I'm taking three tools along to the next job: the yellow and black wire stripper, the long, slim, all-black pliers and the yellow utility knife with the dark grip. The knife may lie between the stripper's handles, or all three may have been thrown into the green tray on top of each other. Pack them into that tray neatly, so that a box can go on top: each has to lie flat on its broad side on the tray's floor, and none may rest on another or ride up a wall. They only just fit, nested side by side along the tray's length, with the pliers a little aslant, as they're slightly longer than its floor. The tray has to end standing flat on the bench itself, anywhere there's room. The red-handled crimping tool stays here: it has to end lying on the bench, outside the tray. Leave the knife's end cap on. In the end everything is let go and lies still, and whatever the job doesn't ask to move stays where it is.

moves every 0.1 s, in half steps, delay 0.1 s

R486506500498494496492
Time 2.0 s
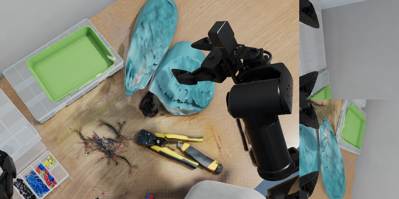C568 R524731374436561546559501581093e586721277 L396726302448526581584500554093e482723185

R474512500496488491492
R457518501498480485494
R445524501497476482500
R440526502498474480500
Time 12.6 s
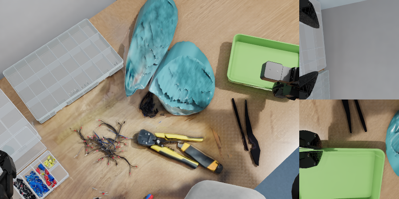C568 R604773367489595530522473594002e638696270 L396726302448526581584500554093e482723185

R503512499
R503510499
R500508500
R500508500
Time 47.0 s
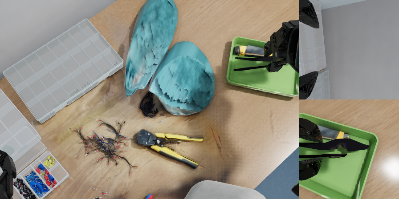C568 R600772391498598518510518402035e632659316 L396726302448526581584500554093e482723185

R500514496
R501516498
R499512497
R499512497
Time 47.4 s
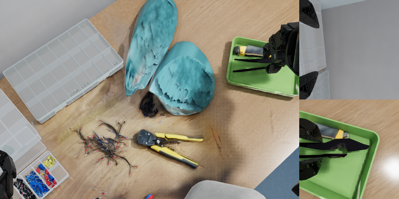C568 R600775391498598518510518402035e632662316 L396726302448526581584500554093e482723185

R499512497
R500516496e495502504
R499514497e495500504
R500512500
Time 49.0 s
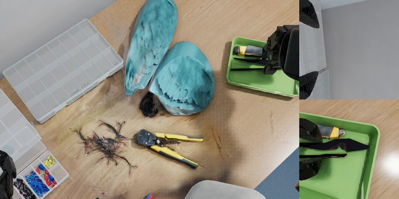C568 R601781393500598518500518402035e628668317 L396726302448526581584500554093e482723185

hold
R498502496500500500514
R499502494500500500507
R499500494499498502505
R500498496
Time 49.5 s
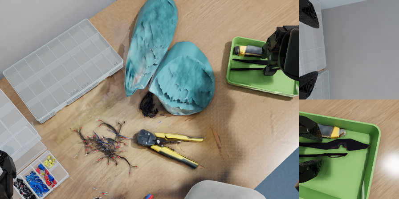C568 R600780393500598518501518402041e629667317 L396726302448526581584500554093e482723185

R501484498
R498472499
R500456500487500499500
R499450494475500498500
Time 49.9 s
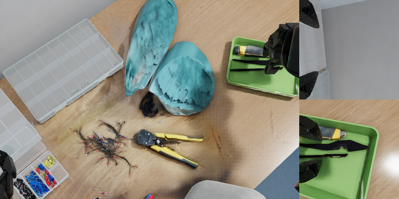C568 R601776392500599515501515401041e630663318 L396726302448526581584500554093e482723185

R478424493486504503500
R456404479496504507500
R432404457497502508500
R418418439499504509500
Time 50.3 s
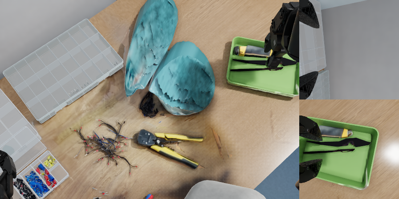C568 R596760388498600505498505400041e630656318 L396726302448526581584500554093e482723185

R404434427498504511500
R403440429500504512500
R395454424499504513500
R395460424500504512500
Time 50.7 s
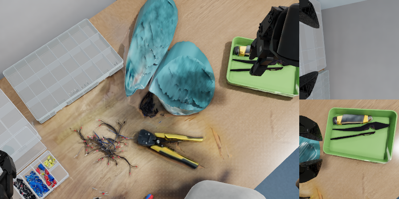C568 R577747373491600504492504400041e632648318 L396726302448526581584500554093e482723185

R390476423501504513500
R392484427500504514500
R405494433499504513500
R417500445500504512500
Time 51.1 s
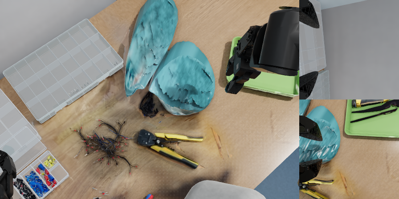C568 R558743358484599505487503401041e629655320 L396726302448526581584500554093e482723185

R428508449499504509500
R433510453499502509500e470536514
R436518452499502509500e474524512
R445522460500504507500
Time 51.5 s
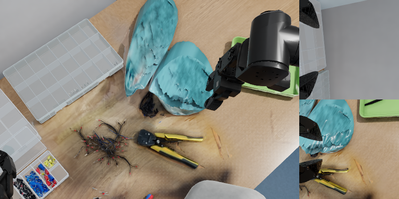C568 R544745348478597505485502401041e623665322 L396726302448526581584500554093e482723185

R434534447497504508500
R430542442497506508500
R421558433497506508500e461546501
R417570429498506511500e461544499
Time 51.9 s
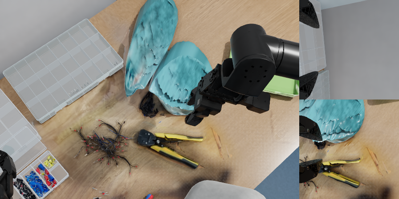C568 R529752338472596508480502402041e615676323 L396726302448526581584500554093e482723185

R436574436498504506500
R447572445497502505500
R465556461
R478542472497502501500
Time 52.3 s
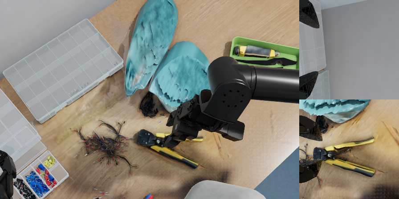C568 R516765327467594509477501403041e609686321 L396726302448526581584500554093e482723185

R489522488e493504500
R498510492e500494504
hold
hold
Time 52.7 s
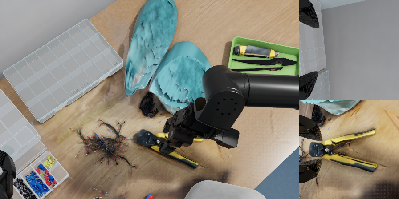C568 R514769325467594508476500403041e607688321 L396726302448526581584500554093e482723185

hold
hold
R496506500500500500540
R494510501500498500540
R494512501500498500531
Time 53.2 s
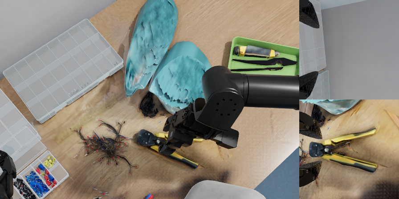C568 R513770325467594508476500403060e607688321 L396726302448526581584500554093e482723185

R494510501500498500513
R494510501
R496512502
R497514501
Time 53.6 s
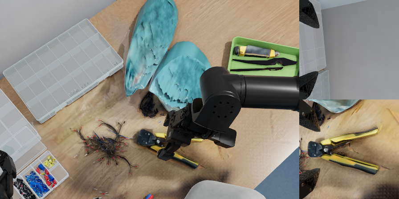C568 R512772325467594508477500403082e606689320 L396726302448526581584500554093e482723185

R499514497
R502514497
R502516497
R501514498
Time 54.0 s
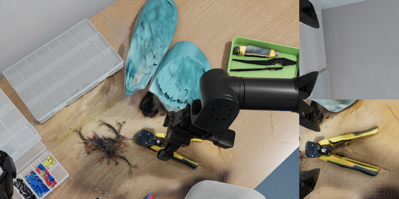C568 R512774325467594508477500403082e605689320 L396726302448526581584500554093e482723185

R499514497
R499514497
R500514496e502498501
R502516497
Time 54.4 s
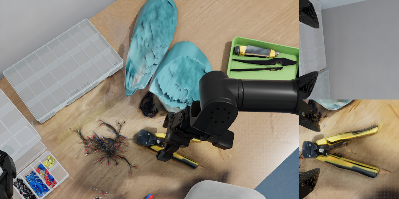C568 R512777325467594508477500403082e605690320 L396726302448526581584500554093e482723185

R503514502
R502512501
R501512498
R499514497
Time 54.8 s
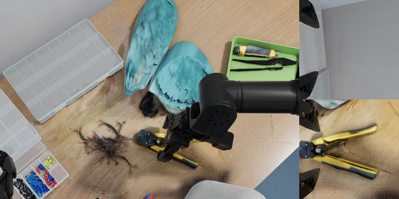C568 R512779325467594508477500403082e605690320 L396726302448526581584500554093e482723185

R502512497
R501506498
R501504498
hold
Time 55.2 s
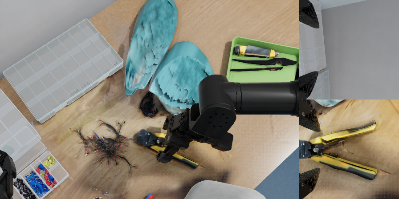C568 R512780325467594508477500403082e605690319 L396726302448526581584500554093e482723185

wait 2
R499502497500500500460
R501500498500500500460
R500500500500500500460
R500498500500500500460
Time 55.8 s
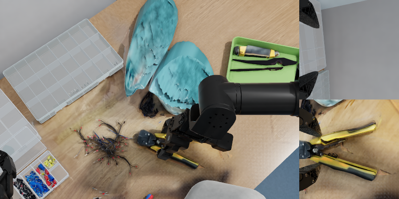C568 R512781325467594508477500403060e605690319 L396726302448526581584500554093e482723185

R500498500500500500460
R500498500500500500460
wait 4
R500484500
R500472500
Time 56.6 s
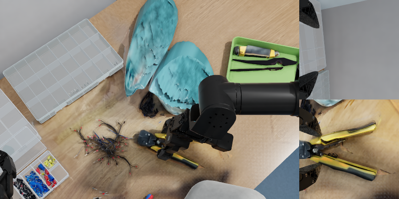C568 R513780325467594508477500403060e605690320 L396726302448526581584500554093e482723185

R494438506
R494414506
R498392515
R507384519
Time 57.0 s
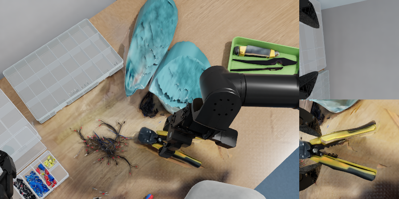C568 R514768324468595507477499403060e607686322 L396726302448526581584500554093e482723185

R534420543502498504490
R558460558501496503490e565424506
R576488560501496498490e568424498
R565494551
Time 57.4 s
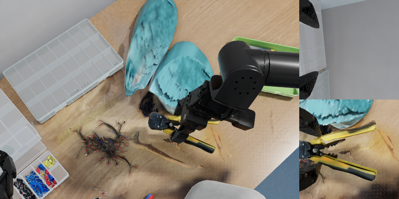C568 R522755332467594505480498402060e615674324 L396726302448526581584500554093e482723185

R567498547500496500490
R572498551
R581498559500496500490
R587500560
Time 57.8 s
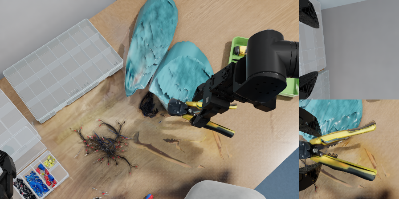C568 R534754341466594504482498402060e625662322 L396726302448526581584500554093e482723185

R602504567498496499490
R610504572497496498490
R620506576498496496490
R617504577499496497490
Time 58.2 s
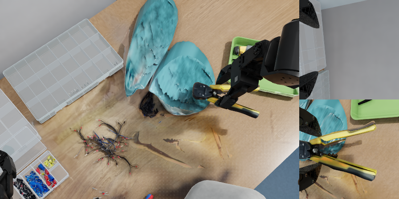C568 R555753356465594500487495401061e633646316 L396726302448526581584500554093e482723185

R617506577499496497490
R617504577497496498490
R614512575
R611518575499498497490
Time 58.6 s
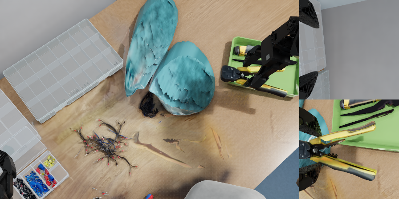C568 R578754371465593497492494401061e635641314 L396726302448526581584500554093e482723185

R581540551
R557558536
R526556514
R515546507
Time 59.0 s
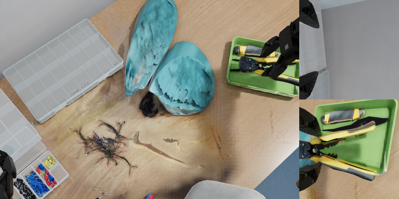C568 R592762381465594496493493400061e634648316 L396726302448526581584500554093e482723185

R505522503
R504508500
R503498502
hold
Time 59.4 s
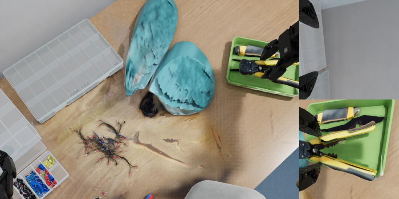C568 R593767381465594496492493401061e633653317 L396726302448526581584500554093e482723185

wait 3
R499504497497498498490
R498506492492496497490
R492506495491498499490
R492504497492500497490
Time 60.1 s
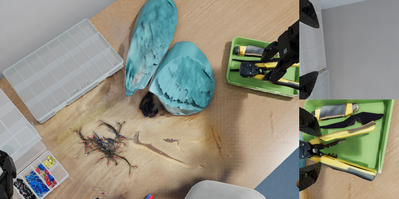C568 R593768379467594491494489401061e632655317 L396726302448526581584500554093e482723185

R492504497492500497490
R491500499
R495504504
R498508503
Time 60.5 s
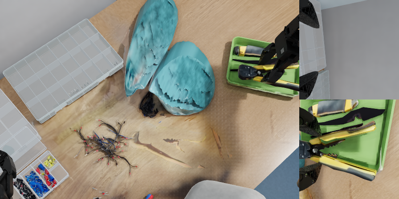C568 R592769378469594487495485401061e631658318 L396726302448526581584500554093e482723185

R496510502
R498512503
R499514502
R500514500
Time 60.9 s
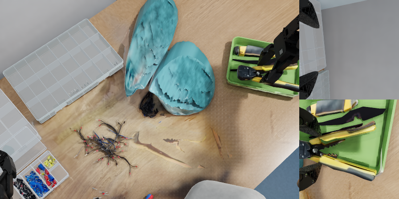C568 R592771378469594487495485401061e630659318 L396726302448526581584500554093e482723185

R500508500
R502508501
R501512503
R499514502
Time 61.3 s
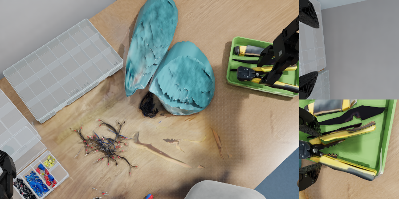C568 R592773379469594487495485401061e630661318 L396726302448526581584500554093e482723185

R498512499
R500512500
R499514502
R500510500
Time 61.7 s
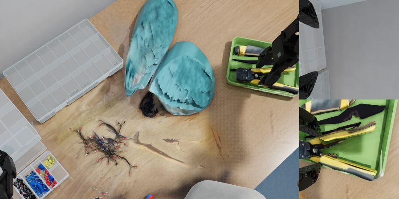C568 R592775378468594487495485401061e629663319 L396726302448526581584500554093e482723185

R499508502
R501510503
R499510502
R499506502504500498490
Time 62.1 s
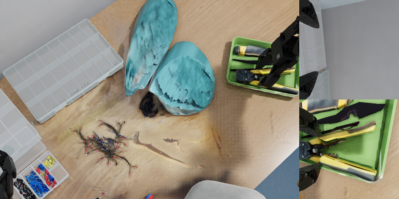C568 R592777379469594487494485401061e628664319 L396726302448526581584500554093e482723185

R498506503508500498490
R500506500510500499490
R501506498510500499490
R501504498
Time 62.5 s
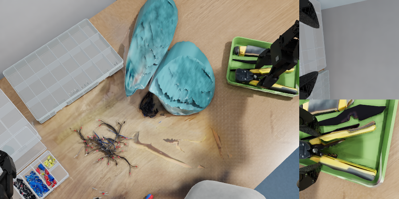C568 R592779380470595494494491401061e629663318 L396726302448526581584500554093e482723185

hold
hold
hold
R500500500500500500514
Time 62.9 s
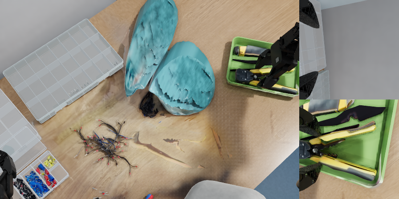C568 R592779380470595495494493400061e630662318 L396726302448526581584500554093e482723185

R501500503500500500507
R501498503500500500505
R500498500
R500484500
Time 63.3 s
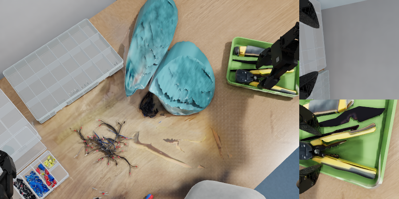C568 R592779380470595495494493400067e630661318 L396726302448526581584500554093e482723185

R500472500
R501454503507504500500
R498440503515506498500
R507444523511502498500
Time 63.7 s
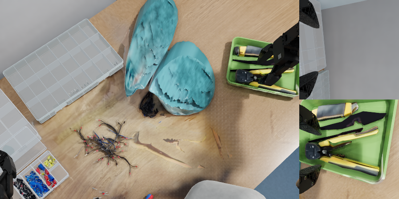C568 R592773380469595498493495400067e632656317 L396726302448526581584500554093e482723185

R509454541
R507468552
R503480547
R501494524
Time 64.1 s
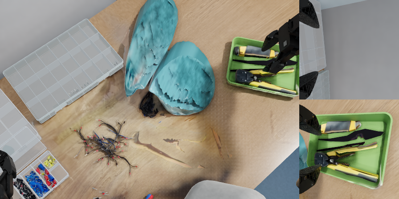C568 R594763388470595502493500400067e633652317 L396726302448526581584500554093e482723185

R500496512
hold
hold
hold
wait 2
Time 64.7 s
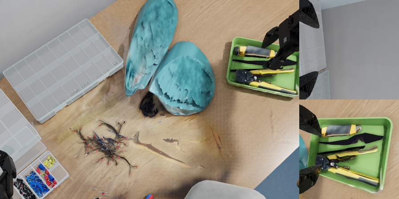C568 R594762390470595503492500400067e632653318 L396726302448526581584500554093e482723185

hold
hold
hold
hold
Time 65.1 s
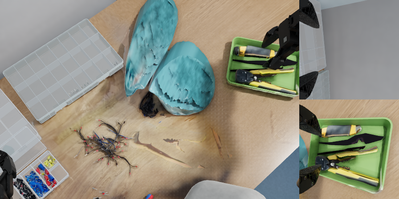C568 R594762390470595503492500400067e632653318 L396726302448526581584500554093e482723185

hold
hold
hold
hold
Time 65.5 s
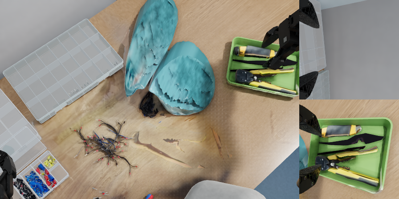C568 R594762390470595503492500400067e632653318 L396726302448526581584500554093e482723185

done
